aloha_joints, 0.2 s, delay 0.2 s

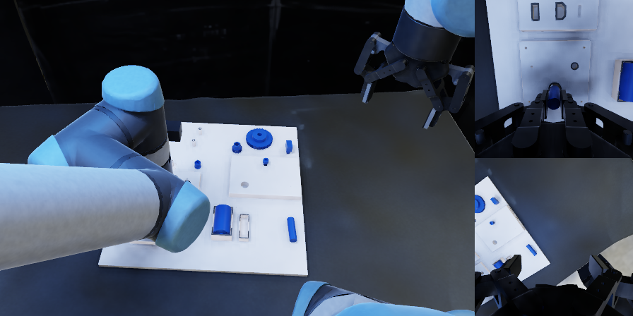R joints -204 -117 117 -90 -91 18, 326 -252 309, 0 -1 -100, -67 -74 1, 85. L joints -222 -94 140 -136 -90 -32, 348 123 73, 1 1 -100, -16 -99 -1, 15. Camera -101 42 717, 65 -9 -75, -12 -99 2
[-3.866, -1.638, 2.440, -2.376, -1.565, -0.567, 0.18, -3.561, -2.048, 2.040, -1.566, -1.580, 0.319, 1.00]

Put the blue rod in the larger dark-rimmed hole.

[-3.868, -1.622, 2.451, -2.402, -1.565, -0.568, 0.00, -3.561, -2.048, 2.040, -1.566, -1.580, 0.319, 1.00]
